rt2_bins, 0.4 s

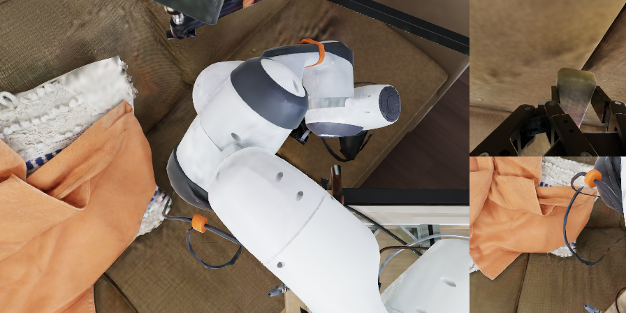R 526 79 245, 29 45 -84, -89 45 -6, 39. Camera -24 213 1424, 36 1 -93, 1 -100 0

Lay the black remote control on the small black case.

0 159 108 122 127 131 69 254
